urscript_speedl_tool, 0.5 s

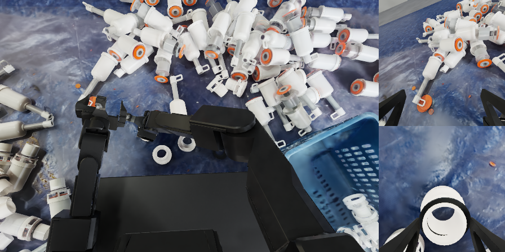R -139 870 224, -33 94 11, 26 -2 97, 63. L -246 669 263, -4 39 92, 96 29 -8, 99. Camera 955, 5 96 26, 100 -5 0

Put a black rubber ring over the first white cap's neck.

speedl(in_tool([-0.004, 0.001, 0.023, 0.00, -0.09, -0.01]), a=5) # right
rq_move(102) # right
speedl(in_tool([0.000, 0.000, 0.000, 0.00, 0.00, 0.00]), a=5) # left
rq_move(2) # left
